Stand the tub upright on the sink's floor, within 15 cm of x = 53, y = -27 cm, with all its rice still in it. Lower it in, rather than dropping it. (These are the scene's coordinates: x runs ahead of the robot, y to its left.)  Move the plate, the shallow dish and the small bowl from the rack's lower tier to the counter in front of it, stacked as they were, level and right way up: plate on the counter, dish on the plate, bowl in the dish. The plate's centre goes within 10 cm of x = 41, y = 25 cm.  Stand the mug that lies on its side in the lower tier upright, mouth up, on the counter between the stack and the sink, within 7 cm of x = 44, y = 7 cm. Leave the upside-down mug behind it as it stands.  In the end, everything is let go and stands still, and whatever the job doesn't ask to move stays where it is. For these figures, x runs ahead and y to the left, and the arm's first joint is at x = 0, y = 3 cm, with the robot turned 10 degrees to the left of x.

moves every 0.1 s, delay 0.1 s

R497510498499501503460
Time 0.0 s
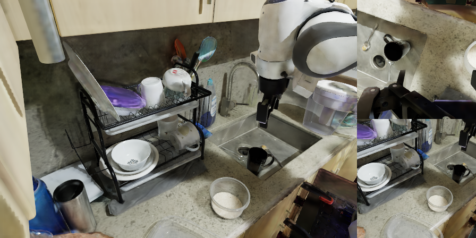C532 R570585390521596517441527424088e654491315

R495520495498502505460
R490540490497505510462
R487555486495507514472
R485569482494509517481
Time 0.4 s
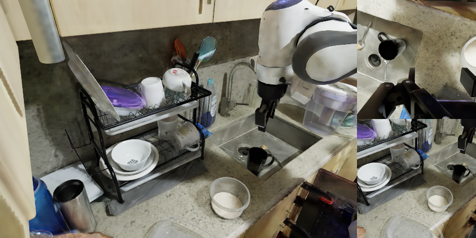C532 R568591389517597516438523425060e653490316

R484576480493510519491
R484578478492511520500
R484577478492511520500
R486567481493510518500
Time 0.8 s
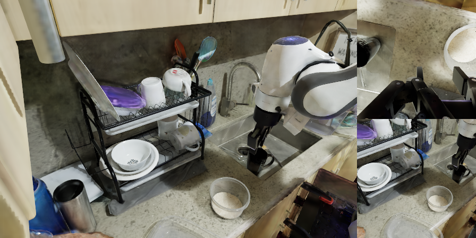C532 R563613383499600509429505429046e650489320

R488558485494508515500
R491542490496505511500
R493529495497503507500
R496515498498502504500
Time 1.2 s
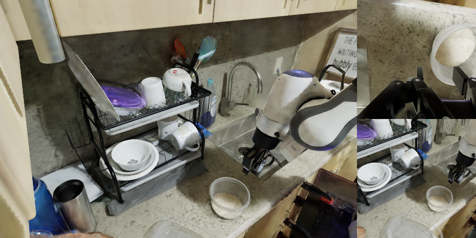C532 R560631378484599504424490436046e641488329

R497506500
R498501501
R498499501
R499498501
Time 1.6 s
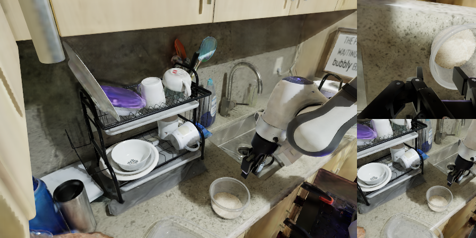C532 R559633378483599503423489437046e638489332

R499499501
hold
hold
hold
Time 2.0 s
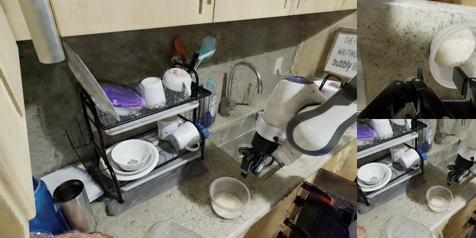C532 R559632378482598503423488437046e638489332

hold
hold
R498511500
R496522500
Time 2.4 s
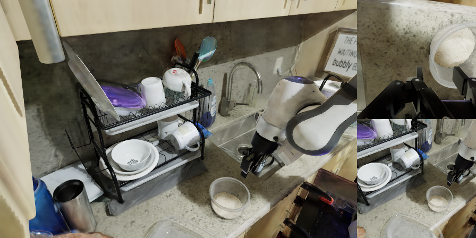C532 R559632378482598503424488437046e637489332

R494535500
R494544501
R493546502
R491545504
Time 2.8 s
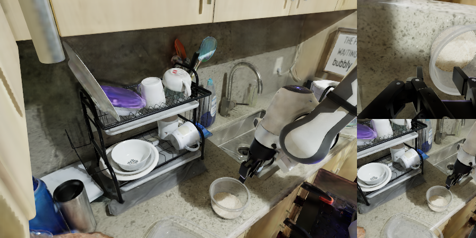C532 R558640377480598503423486437046e630490336

R489539505
R487534504
R488523502
R490515503
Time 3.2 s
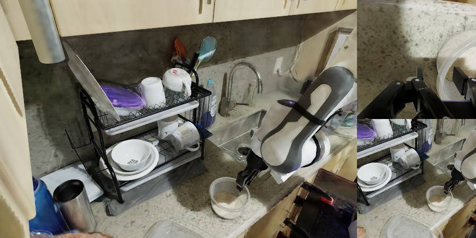C532 R558650378482598503423488437046e617494341

R491507503
R493503503
R493501502500500501460
R494501501500500501460
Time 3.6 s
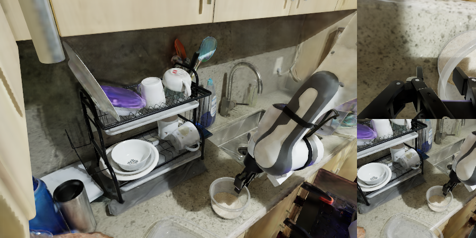C532 R557652378482598503424488437044e613495343

R495501501500500500460
R497502500500500500467
R499502500500500500477
R500501500500500500487
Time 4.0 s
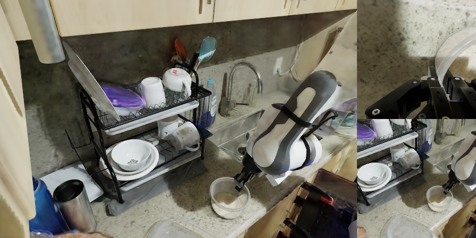C532 R555652378482598503424488437012e612496343

R501490500500500500490
R501480500500500500490
R501466499499500500490
R502454495
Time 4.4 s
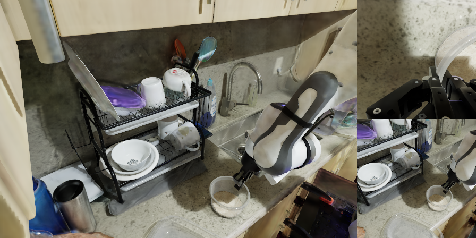C532 R554651381482598505424489436010e615495343

R506453490
R509456487
R511468486
R512479487
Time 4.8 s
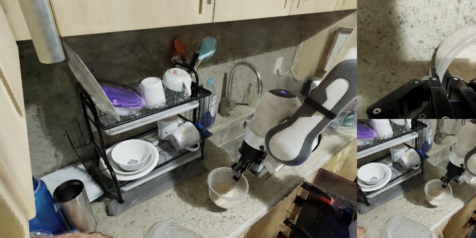C532 R552642381481598504424488436010e623492340

R512488490
R512492492
R510493493
R509493493
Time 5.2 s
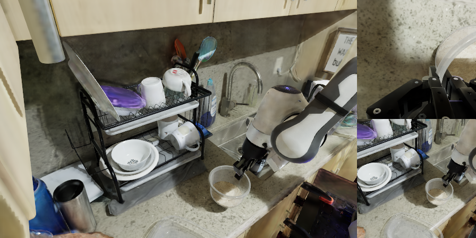C532 R553639380481598503424488436010e627490338

R507493493
R505493494
R502495495
R500497497
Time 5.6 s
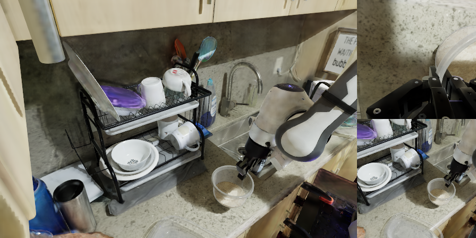C532 R556638379482598503424487437010e630490337

hold
R498502500
R499503501
R499503502
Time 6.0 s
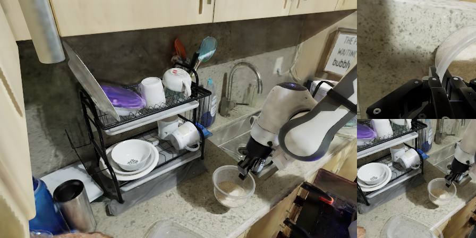C532 R556637378481598503424487437010e632489337

R499503502
R499503502
R499503501
R498503501
R498502502
R498501502
R497500502
R496499502
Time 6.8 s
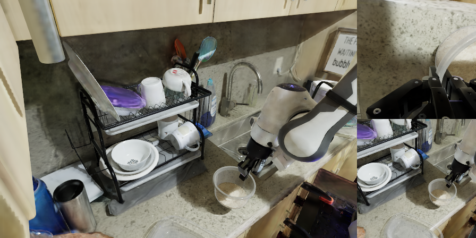C532 R556638378482598502424487437010e631490337

R497499502
R498500502
hold
hold
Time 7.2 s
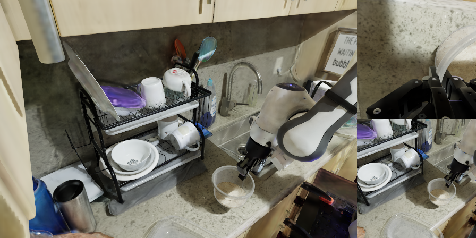C532 R555637378482598502424487437010e631490337

hold
hold
hold
R505499507
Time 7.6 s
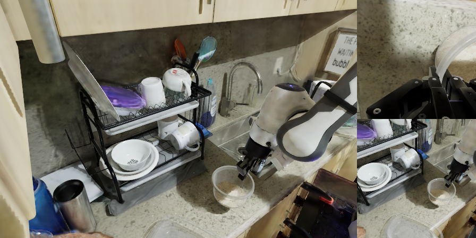C532 R555638379482598503424487437010e631490337

R510499513
R521499528
R530499539
R541499552
R547498560
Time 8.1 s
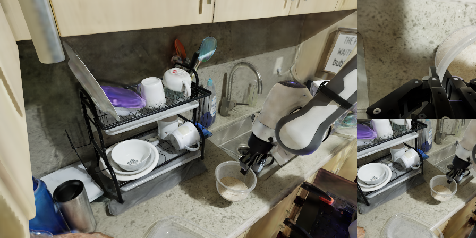C532 R562638389481598504424488436010e632490339

R551498564
R551498565
R550498565
R549499565
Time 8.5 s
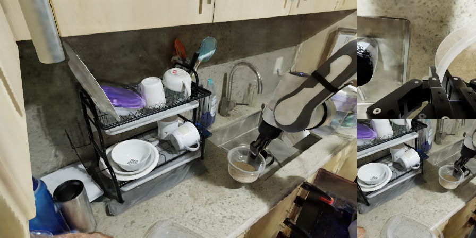C532 R578637409481598505423489437010e634490343

R548500565
R548501566
R547501566
R547502567
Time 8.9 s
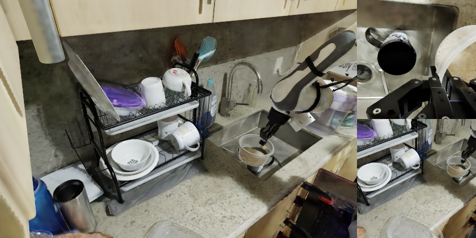C532 R591636427481598505423489437010e633491348

R547502568
R547503569
R547503569
R546504570
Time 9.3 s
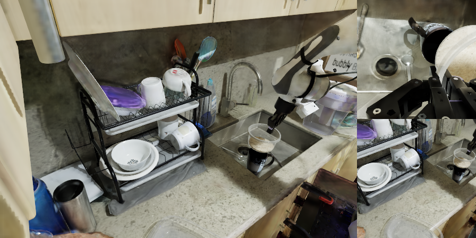C532 R608636450482598505423489437010e629495359

R544509568
R542513567
R535526559
R528537553
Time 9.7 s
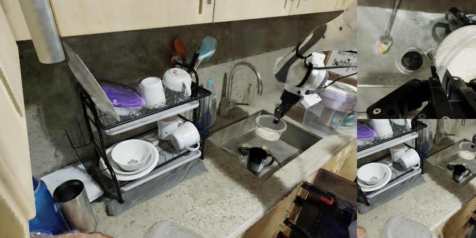C532 R621636467483598505423490437010e625501369

R516552541
R508562532
R499569522
R495571516
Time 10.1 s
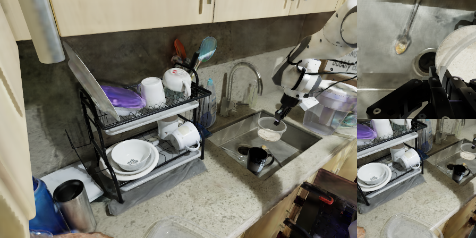C532 R628649478483599504424489436010e622512383

R493571513
R493570512
R493566511
R494562511
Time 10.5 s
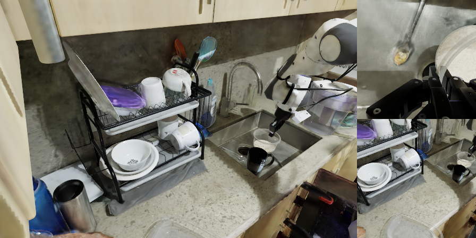C532 R627672480484599502424488436010e620526395

R495550510
R495539509501501502490
R496529508502501502490
R496523507502501503490
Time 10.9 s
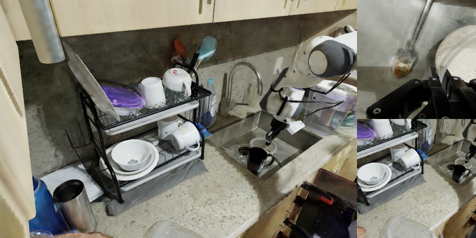C532 R627684481484599501424489436010e620536400

R496520505501501503490
R497519504501502503490
R497513504501502503490
R497509503501501503490
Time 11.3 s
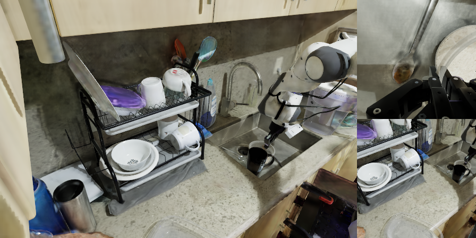C532 R626690481484599502424489436010e620540402

R496505503501501503490
R496504502500501503490
R496504501
R497504500
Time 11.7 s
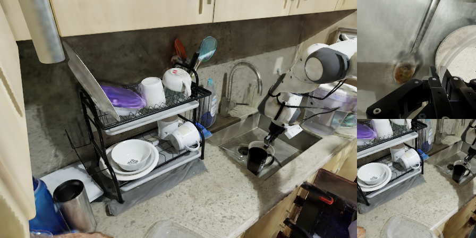C532 R626690482484599503424489436010e621541403

R497504500
R498504499
R498504498
R498503498
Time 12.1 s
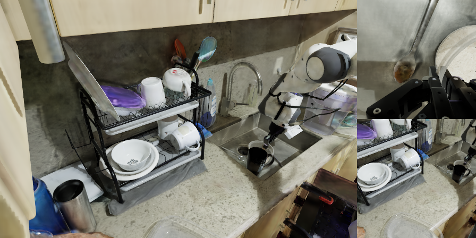C532 R626691483482598503424488437010e622541403

R498503498
R498503498
R499503498500500500532
R499504498500500500532
R499503498500500500530
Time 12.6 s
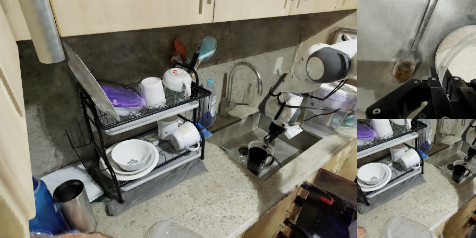C532 R625691482481598503424487437021e622541404

R501501500500500499521
R504486502501500499512
R506473502
R507457498
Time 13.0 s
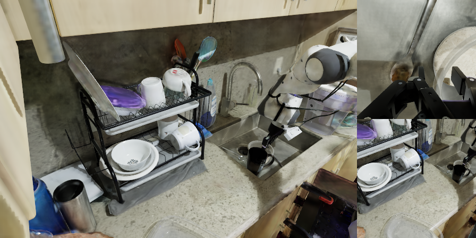C532 R625692482481598503424487437042e622542404

R508444493
R505434482498500500485
R502428471497499500485
R497419461496500499489
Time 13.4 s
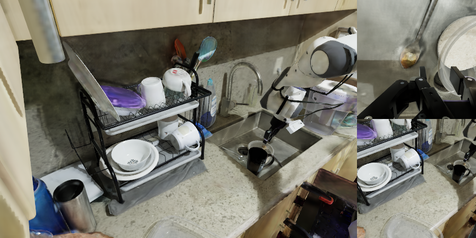C532 R627681486481598507424489436034e623534400

R494412454496500499500
R491406448495501499500
R490404445495501500500
R491405443495501500500
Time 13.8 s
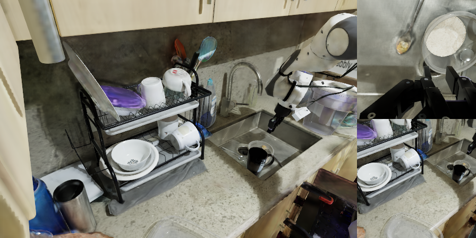C532 R625656481482598506424490435027e624516387

R491407442496501501500
R493419445496502501500
R494431448496502501500
R496451455496502501500
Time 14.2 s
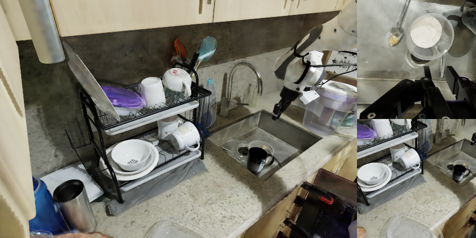C532 R622631473482598506424490435027e628502372

R498467462496501500500
R500483469496501500500
R501492475496501499500
R502497478496501499500
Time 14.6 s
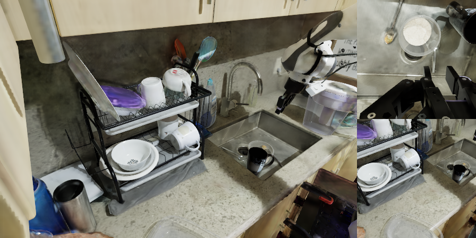C532 R621624468481598506425489435027e632496364

R502498480496501499500
R502497481496501499500
R502497482496501499500
R501496485497501499500
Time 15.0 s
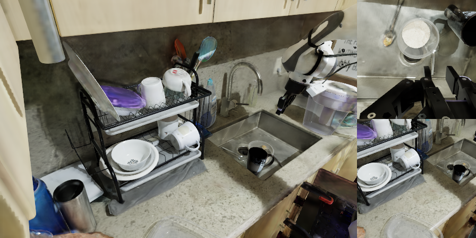C532 R622624466482598504424489436027e633496362

R500495489
R500496494
R500498497
hold
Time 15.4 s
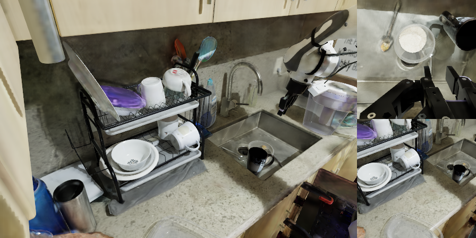C532 R622623463482598503424488436027e634495361

R501501502
R500502502
R500502503
R500502503
R500502503
R500502503
R500502503
R500502503
R500502503
R500501503
R500501503
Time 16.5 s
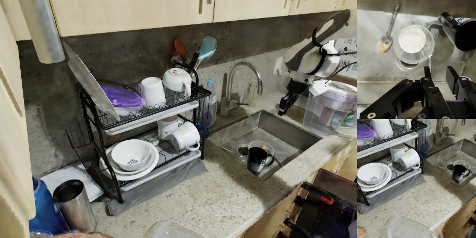C532 R622623462482598502424488437027e634495360

R500500503
R500500503
R500500502
hold
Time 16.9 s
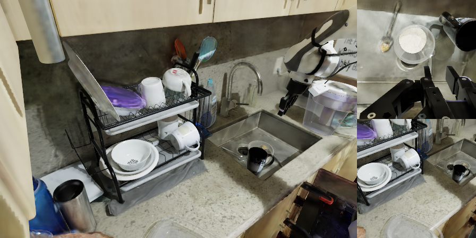C532 R622623463482598503424488436027e634495360

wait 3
R496500500500501501500e500500499
R487501499500504502500e497500500
R473502498499509504500e493501500
R456504496498515507500e488502499
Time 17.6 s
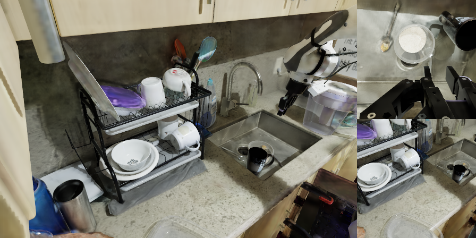C532 R620623463482598502423487438027e632495361

R440506493496521508500e482502499
R429508490495526509500e477503498
R421509485493530510500e473504496
R416510480491533511500e470504494
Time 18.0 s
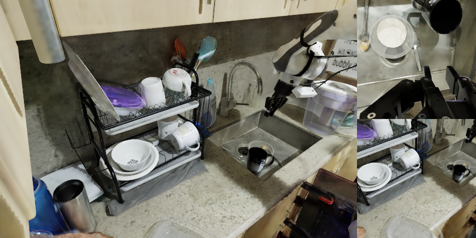C532 R603624460474597502414478453027e628496360

R414510475490536511500e469504491
R414509470488538511500e468504487
R415508465487540511500e468504483
R418508460485540511500e468504479
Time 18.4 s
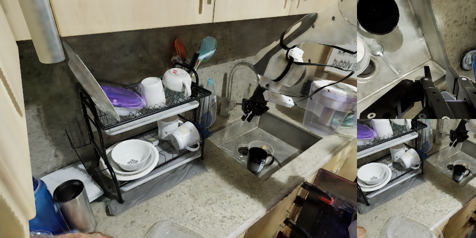C532 R574627452464593502407464487027e619497357

R424507456484540510500e470504476
R431506454483539509500e473503473
R438505454483538508500e476503472
R446504455484536508500e480502471
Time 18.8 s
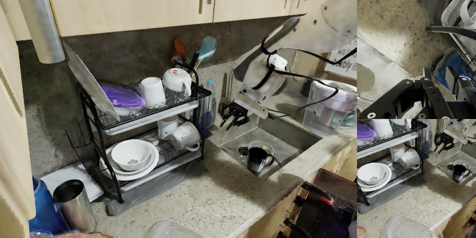C532 R548628438455589502415456528027e609499351

R455503457485533507500e484502472
R464502461486529506500e488501474
R474501467488525505500e492500477
R483500475490521504500e495500482
